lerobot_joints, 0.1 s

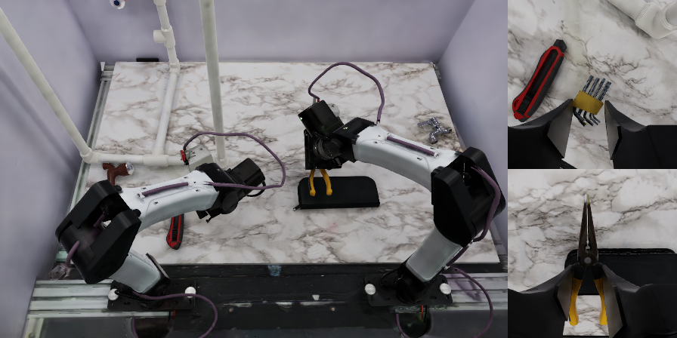R joints 36 96 67 -35 17 31, 314 -108 94, 49 1 -87, 3 -100 0, 36. L joints -50 83 47 -49 -41 -80, 220 181 74, 54 37 -75, 54 -84 -2, 40. Camera -193 82 942, 50 -2 -86, -2 -100 1
{"right_j1.pos": 36.4, "right_j2.pos": 96.5, "right_j3.pos": 67.3, "right_j4.pos": -35.4, "right_j5.pos": 17.1, "right_j6.pos": 30.8, "right_grip.pos": 41, "left_j1.pos": -49.6, "left_j2.pos": 82.7, "left_j3.pos": 47.4, "left_j4.pos": -49.0, "left_j5.pos": -41.0, "left_j6.pos": -79.6, "left_grip.pos": 46}

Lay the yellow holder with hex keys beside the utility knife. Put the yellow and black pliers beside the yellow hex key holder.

{"right_j1.pos": 35.9, "right_j2.pos": 97.2, "right_j3.pos": 68.3, "right_j4.pos": -34.8, "right_j5.pos": 18.5, "right_j6.pos": 30.8, "right_grip.pos": 29, "left_j1.pos": -48.6, "left_j2.pos": 76.0, "left_j3.pos": 39.0, "left_j4.pos": -44.2, "left_j5.pos": -39.0, "left_j6.pos": -74.9, "left_grip.pos": 34}
